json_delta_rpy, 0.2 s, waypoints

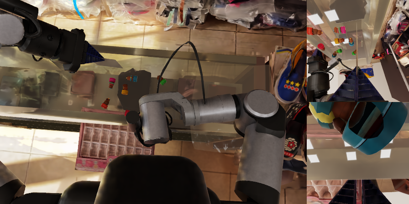R 199 -21 -49, -8 0 -100, -6 -100 0, 11. L 432 148 147, 3 -62 -78, 98 -11 13, 2. Camera 155 -24 875, 20 1 -98, 3 -100 0

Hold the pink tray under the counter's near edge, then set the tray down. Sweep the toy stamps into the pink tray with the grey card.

{"right": {"position": {"x": 0.9, "y": 5.1, "z": 0.0}, "rotation": {"roll": 0.2, "pitch": 0.1, "yaw": 0.1}, "grip": 0.00}, "left": {"position": {"x": 1.0, "y": 0.0, "z": -0.3}, "rotation": {"roll": 0.9, "pitch": 0.6, "yaw": 0.6}, "grip": 0.00}}
